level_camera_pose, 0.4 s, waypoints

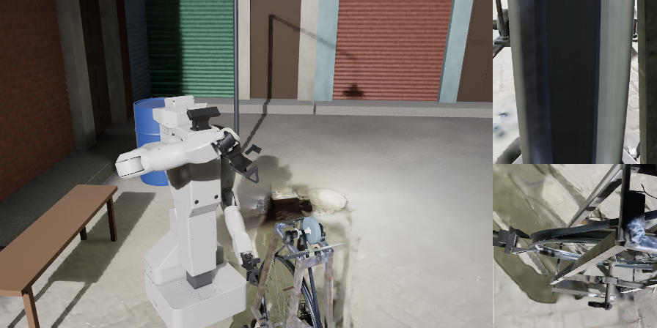R 18 677 1690, 49 83 27, 48 0 -88, 89. L 80 1366 1908, 35 7 -93, -94 0 -35, 41. Base. Head 0 41. Camera 1840, 0 34 94, 100 0 0
R505669673549583527548500412089 L520841727535507407406500465041 B500500500 E500500

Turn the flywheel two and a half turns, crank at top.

R505669673548583528549501413090 L521826725534525409406500465030
